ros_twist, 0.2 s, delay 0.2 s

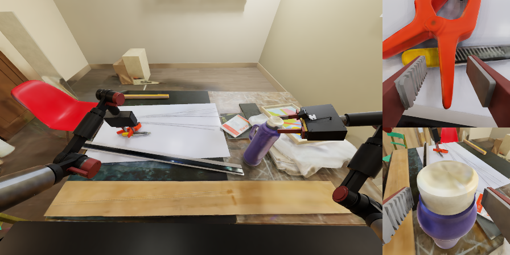R 479 -353 289, 30 86 -42, 94 -33 0, 70. L 645 388 59, 20 1 -98, 4 -100 0, 41. Base. Head 0 47. Camera 109 0 659, 68 1 -73, 1 -100 0

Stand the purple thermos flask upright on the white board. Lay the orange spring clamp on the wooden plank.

right_twist: {linear: {x: 0.014, y: 0.047, z: -0.023}, angular: {x: 0.00, y: 0.00, z: 0.00}}
right_gripper: {position: 0.065}
left_twist: {linear: {x: 0.015, y: 0.000, z: -0.040}, angular: {x: -0.01, y: -0.01, z: 0.01}}
left_gripper: {position: 0.029}
cmd_vel: {linear: {x: 0.000, y: 0.000}, angular: {z: 0.00}}
head: {pan: 0.00, tilt: 0.00}
